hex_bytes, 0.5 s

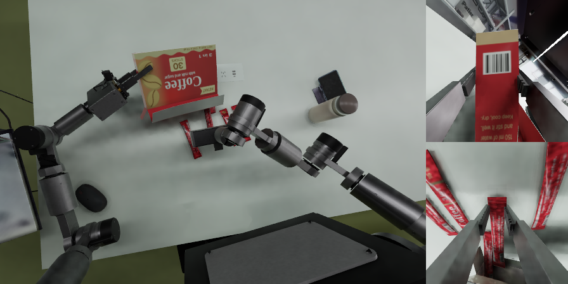R 90 702 103, -3 98 18, -98 1 -20, 22. L -117 557 260, 76 -3 65, 40 -77 -50, 45. Base. Camera 723, 13 99 9, 99 -13 0

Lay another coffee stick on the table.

93B8467A97FA9687ADFFF800800800800800800946800800800
